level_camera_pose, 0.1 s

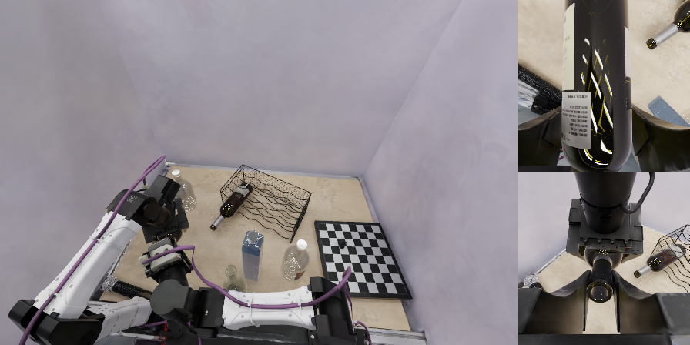R -234 567 246, -48 4 88, 88 -5 48, 29. L -272 636 331, -15 91 38, 90 -3 44, 74. Camera 873, 2 72 70, 100 -3 0
R441642311452504588588495548029 L432659333485591538590497544074

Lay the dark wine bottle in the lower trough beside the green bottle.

R440643313459498591591496541024 L429655338478582552591499541033
